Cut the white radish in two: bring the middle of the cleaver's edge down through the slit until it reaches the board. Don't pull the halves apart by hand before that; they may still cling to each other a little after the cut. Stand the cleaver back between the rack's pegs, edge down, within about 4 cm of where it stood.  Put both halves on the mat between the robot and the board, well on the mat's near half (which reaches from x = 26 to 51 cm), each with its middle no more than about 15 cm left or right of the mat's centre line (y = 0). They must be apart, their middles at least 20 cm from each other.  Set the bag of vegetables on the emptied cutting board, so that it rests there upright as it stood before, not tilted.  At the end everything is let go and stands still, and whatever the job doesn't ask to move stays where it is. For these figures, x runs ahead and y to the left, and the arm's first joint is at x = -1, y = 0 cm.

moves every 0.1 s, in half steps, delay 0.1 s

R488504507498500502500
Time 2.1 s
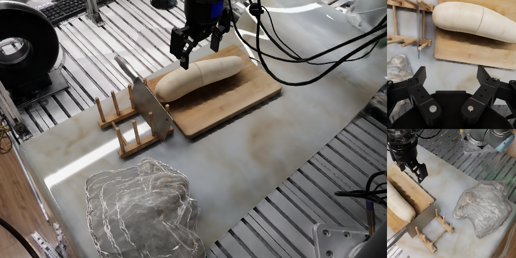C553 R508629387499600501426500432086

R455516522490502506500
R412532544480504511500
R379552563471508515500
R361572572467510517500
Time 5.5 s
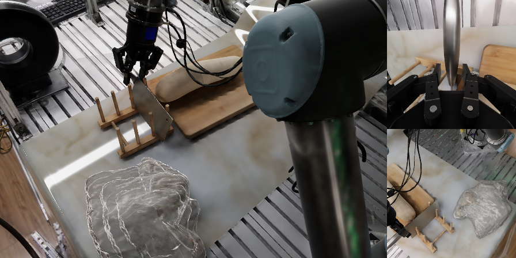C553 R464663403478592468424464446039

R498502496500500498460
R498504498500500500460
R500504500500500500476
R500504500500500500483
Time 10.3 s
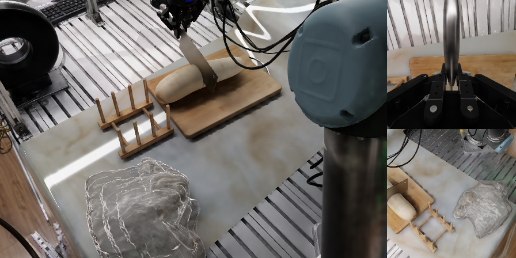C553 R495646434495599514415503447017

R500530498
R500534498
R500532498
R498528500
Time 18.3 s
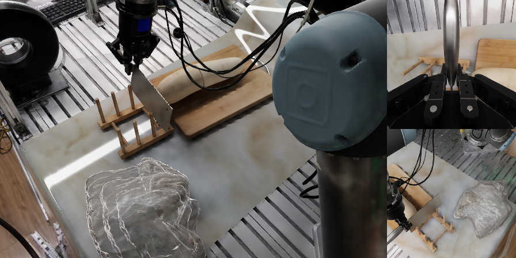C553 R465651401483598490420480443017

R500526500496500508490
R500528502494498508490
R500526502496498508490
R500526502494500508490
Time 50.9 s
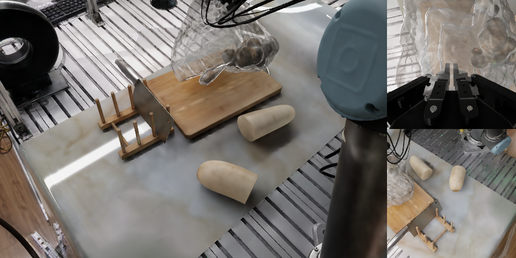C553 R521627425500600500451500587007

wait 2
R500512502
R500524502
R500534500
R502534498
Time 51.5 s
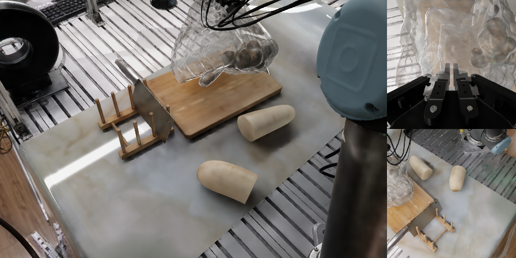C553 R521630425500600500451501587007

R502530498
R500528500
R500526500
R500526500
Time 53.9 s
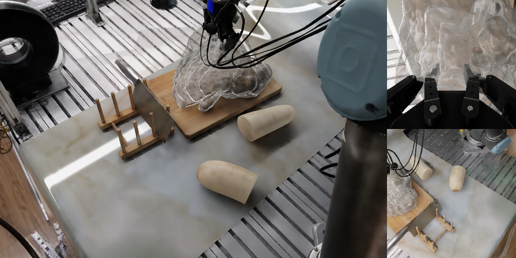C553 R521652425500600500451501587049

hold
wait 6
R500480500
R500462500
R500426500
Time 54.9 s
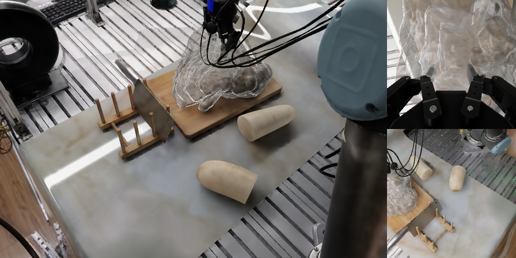C553 R521651425500600499451501587055

R500402500
R500386500
R500388500
R500410500500500500530
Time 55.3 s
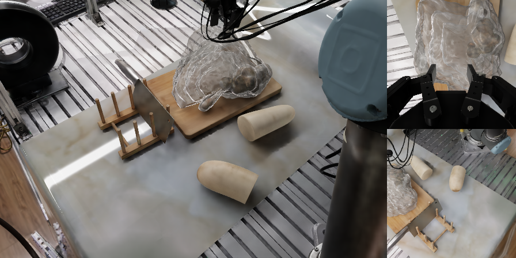C553 R521630425500600500451500587055

R500436500500500500530
R500472500500500500530
R500490500500500500518
R500502500500500500505
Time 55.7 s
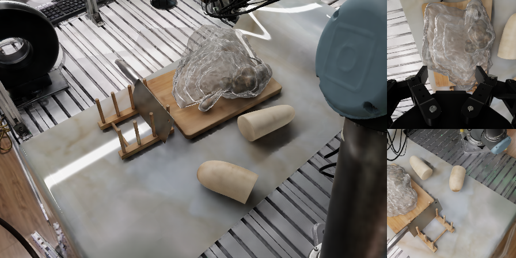C553 R521622425500600500451500587083

hold
hold
hold
hold
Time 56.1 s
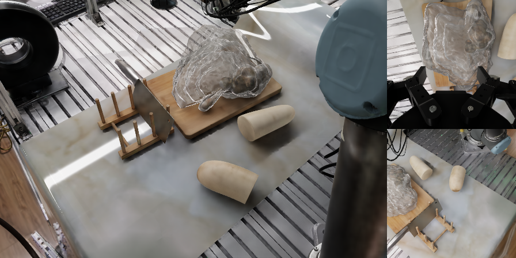C553 R521622425500600500451500587086

hold
hold
hold
hold
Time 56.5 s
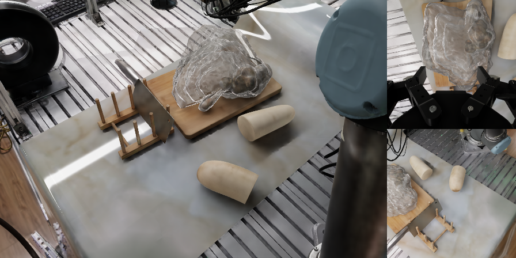C553 R521622425500600500451500587086

hold
hold
hold
hold
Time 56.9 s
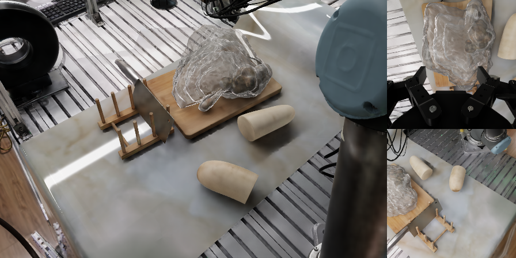C553 R521622425500600500451500587086

done
